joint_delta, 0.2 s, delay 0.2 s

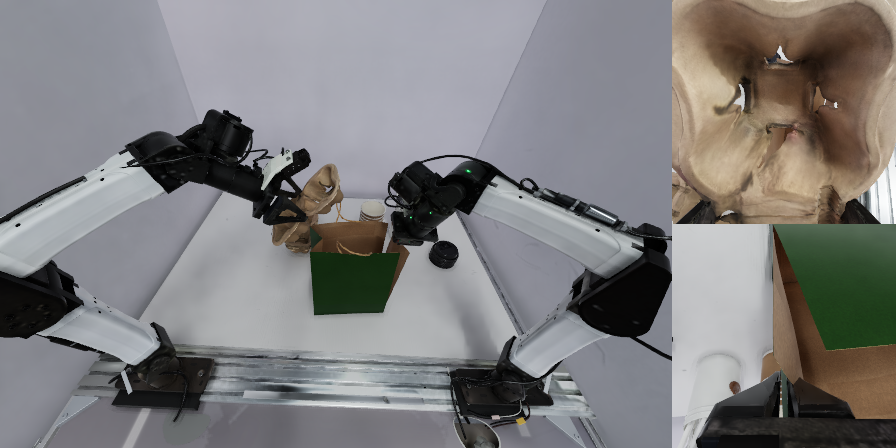R joints 48 91 94 -72 10 44, 255 -152 252, 36 16 -92, -8 99 14, 4. L joints -43 81 95 -53 26 24, 230 89 375, 22 -79 -57, -97 -22 -7, 70. Camera -177 12 696, 74 0 -67, 3 -100 3

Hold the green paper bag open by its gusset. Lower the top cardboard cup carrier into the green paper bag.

R500500500500500500499 L443555520647516446496
